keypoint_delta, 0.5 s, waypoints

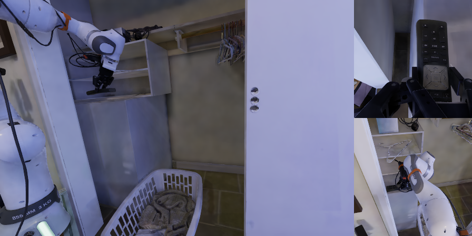R -470 -34 879, -58 77 25, 31 -7 95, 47. Camera 849, -2 21 98, 100 10 0

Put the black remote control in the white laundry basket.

R552519444511497538486502462
